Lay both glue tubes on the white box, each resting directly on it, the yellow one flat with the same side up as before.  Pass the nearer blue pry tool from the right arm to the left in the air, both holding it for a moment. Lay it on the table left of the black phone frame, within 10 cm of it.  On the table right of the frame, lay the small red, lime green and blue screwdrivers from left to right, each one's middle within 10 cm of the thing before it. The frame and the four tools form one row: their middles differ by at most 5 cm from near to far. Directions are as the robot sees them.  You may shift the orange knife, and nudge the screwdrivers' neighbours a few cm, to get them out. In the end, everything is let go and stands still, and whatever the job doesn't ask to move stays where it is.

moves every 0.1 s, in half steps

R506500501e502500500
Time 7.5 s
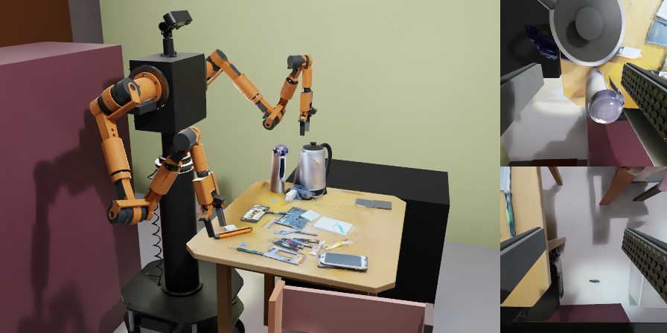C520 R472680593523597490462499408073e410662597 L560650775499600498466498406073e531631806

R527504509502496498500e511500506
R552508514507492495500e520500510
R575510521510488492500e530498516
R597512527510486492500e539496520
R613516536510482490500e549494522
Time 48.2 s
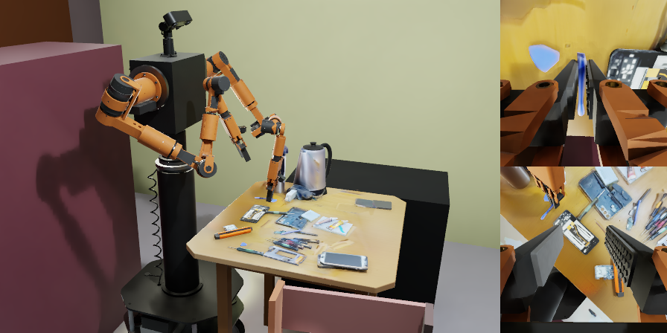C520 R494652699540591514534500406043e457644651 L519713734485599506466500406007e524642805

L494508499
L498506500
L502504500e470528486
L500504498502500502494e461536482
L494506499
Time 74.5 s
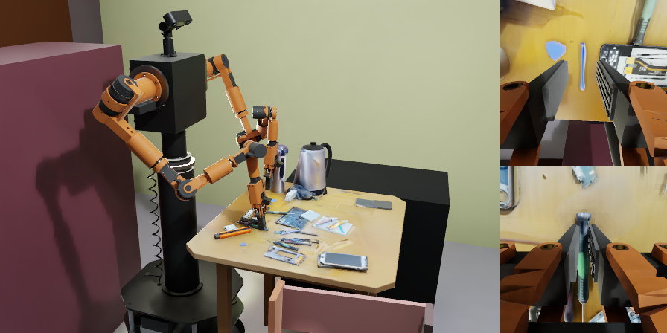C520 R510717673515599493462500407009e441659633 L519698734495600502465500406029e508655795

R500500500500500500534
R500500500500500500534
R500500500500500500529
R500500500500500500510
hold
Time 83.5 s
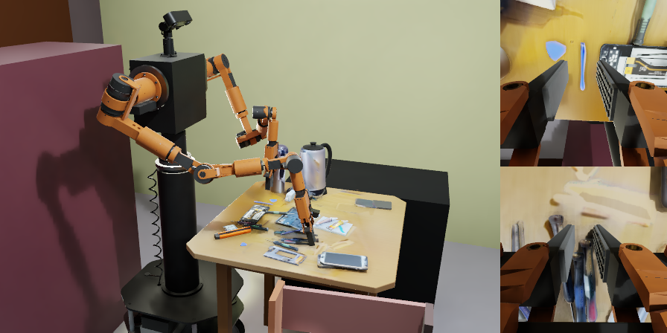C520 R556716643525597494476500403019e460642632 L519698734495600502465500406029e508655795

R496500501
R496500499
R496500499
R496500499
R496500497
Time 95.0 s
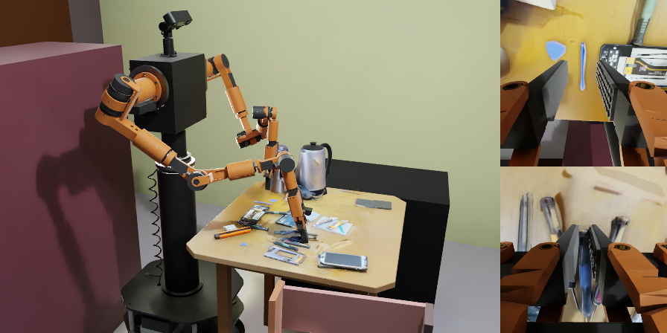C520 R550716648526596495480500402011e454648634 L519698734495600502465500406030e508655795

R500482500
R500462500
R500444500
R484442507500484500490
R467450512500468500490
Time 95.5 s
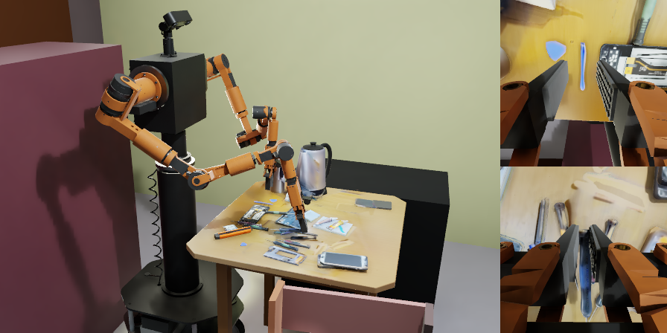C520 R548704648527596497489500401011e455647632 L519698734495600502465500406030e508655795

R478474506500480500490
R494496501
hold
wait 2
R494502501500498500490e494506497
R472506507500490500490e478520488
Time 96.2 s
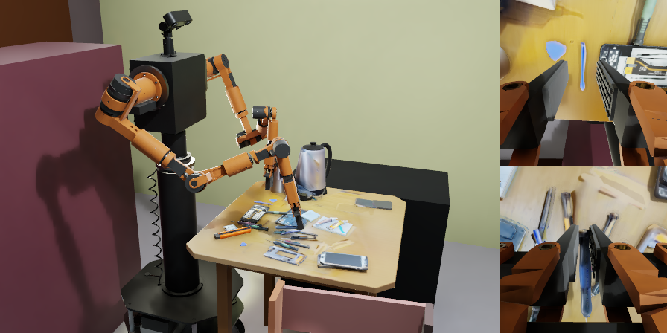C520 R545703649527596499496500400011e452649629 L519698734495600502465500406030e508655795

R444510516500480498490e456536475
R416518527500470498490e437548466
R391524536500464500490e426550461
R376526542500462502490e422546463
R376526542499464504490e427540468
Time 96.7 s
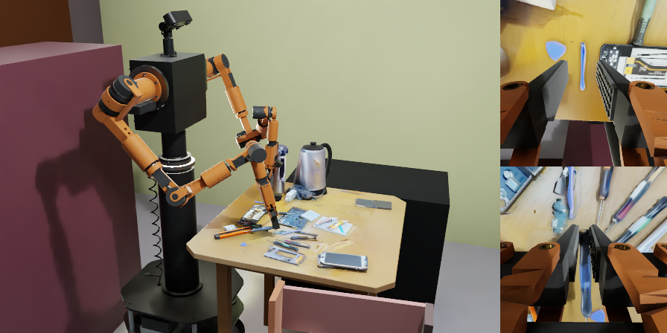C520 R520707658527596507526500403011e437660621 L519698734495600502465500406030e508655795

R391522536499470504490e437530476
R428514523500480502490e460518484
R470506509500492502490e485506493
R496500501
R500500500
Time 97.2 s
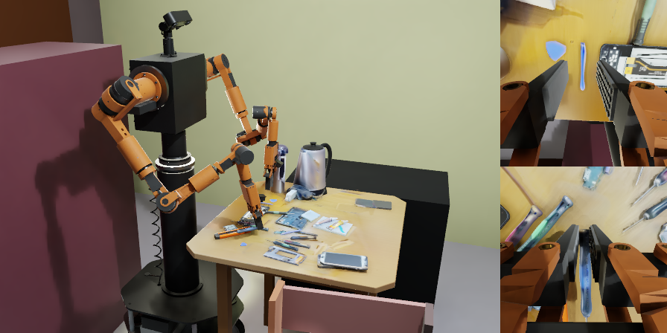C520 R507709662524597510537500407011e429664618 L519698734495600502465500406030e508655795

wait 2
R500504500
R500510498
R500510500
R500508500
R500508500
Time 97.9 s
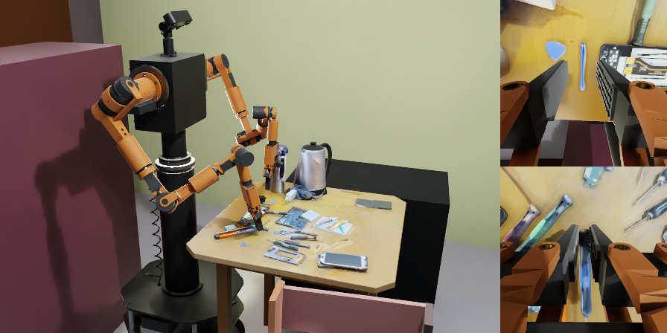C520 R507711663524597510537500407011e428664618 L519698734495600502465500406030e508655795

R500510500
R500508500
R500506500
R500506500
R500506500
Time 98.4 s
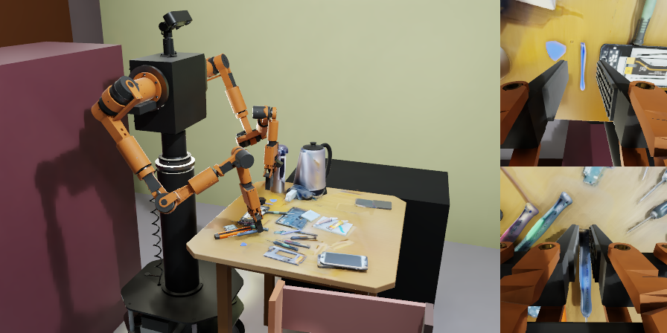C520 R507713663524597510537500407011e427664618 L519698734495600502465500406030e508655795

R500506500
R500504500
R500504500
R500506500
R500506500498498498490
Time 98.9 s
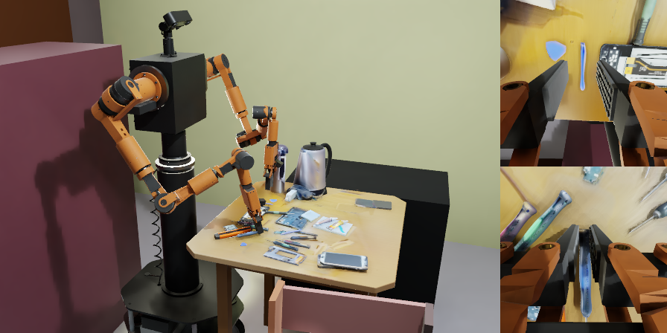C520 R507714663524597510537500407011e427665618 L519698734495600502465500406030e508655795

R500504500
R498506500
R500506500
R500506500
hold
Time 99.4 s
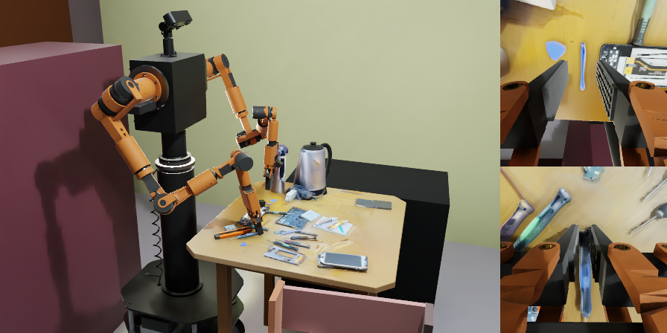C520 R507716663525596509538499407011e426665618 L519698734495600502465500406030e508655795

hold
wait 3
R500500500500500500520
R500500500500500500520
R500500498500500500518
R500500500500500500505
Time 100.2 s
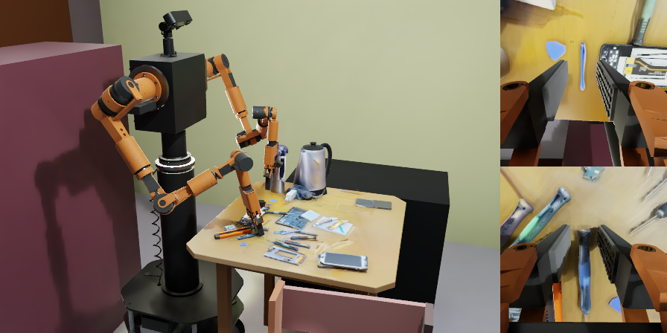C520 R507716663525596509538499407028e426665618 L519698734495600502465500406030e508655795

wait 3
R500492500
R500482500
R500462500
R500444500
R500442498
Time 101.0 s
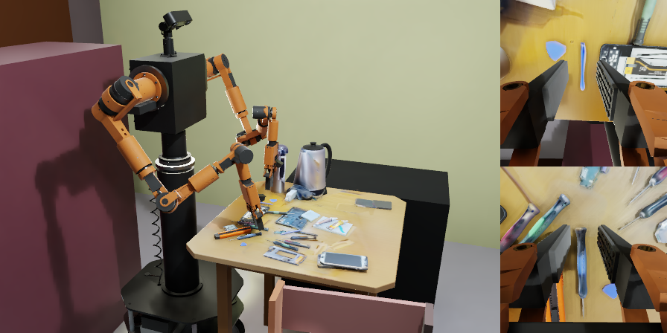C520 R507708661525597509537499407028e429663618 L519698734495600502465500406030e508655795

R502446500
R502456500
R500466500
R500482500
R500494500
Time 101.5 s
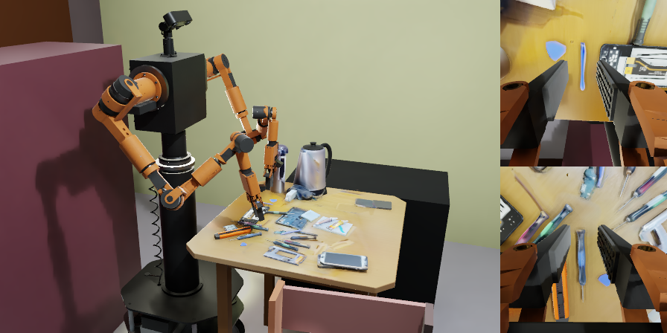C520 R507699661525596509537499407028e434661618 L519698734495600502465500406030e508655795

hold
hold
hold
hold
hold
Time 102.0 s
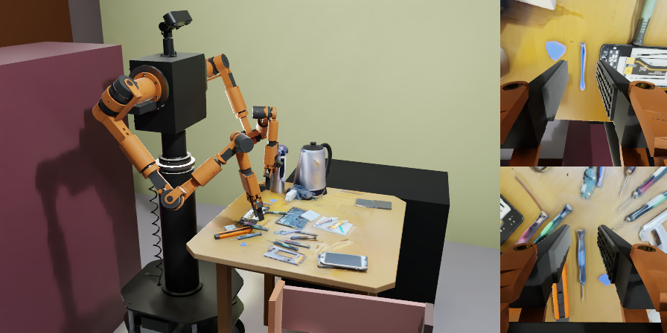C520 R507699661525596509537499407028e434661618 L519698734495600502465500406030e508655795

hold
hold
hold
hold
hold
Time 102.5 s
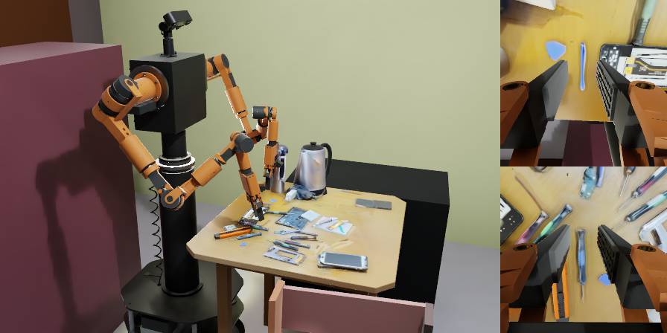C520 R507699661525596509537499407028e434661618 L519698734495600502465500406030e508655795

hold
hold
hold
hold
hold
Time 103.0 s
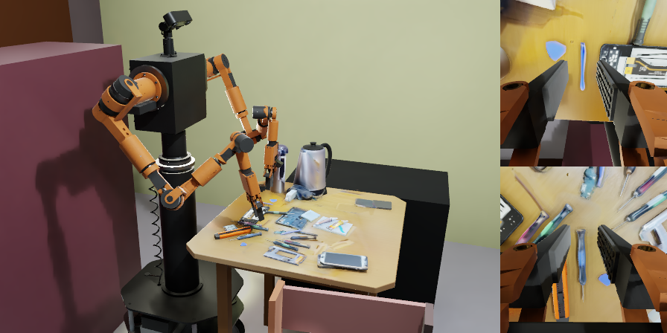C520 R507699661525596509537499407028e434661618 L519698734495600502465500406030e508655795

done
